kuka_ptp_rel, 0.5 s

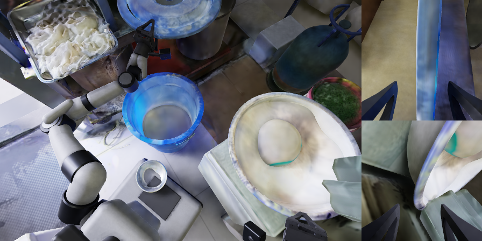R joints -151 96 -105 -112 -2 -14 -72, 300 -332 850, 66 -17 -73, 70 48 52, 48. L joints -30 67 -18 -116 -23 40 1, 620 370 765, 96 24 13, 13 4 -99, 59. Camera 216 -51 1324, 26 19 -95, 58 -81 0

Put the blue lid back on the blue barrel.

R: GRIP(50.3)
L: PTP_REL {A1 -0.36, A2 -1.17, A3 0.03, A4 1.86, A5 -0.96, A6 -1.24, A7 -0.26}
L: GRIP(38.8)
